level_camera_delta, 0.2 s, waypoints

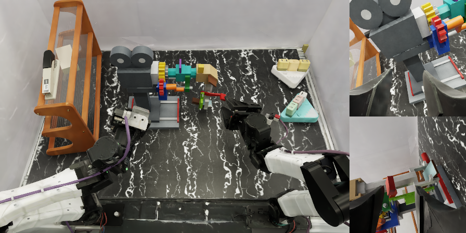R 158 779 519, -16 24 96, -15 95 -26, 45. L -144 647 422, 20 -7 98, 92 36 -16, 43. Camera 921, -3 85 52, 100 4 0

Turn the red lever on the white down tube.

R498494501501500495501 L500500500500500500501
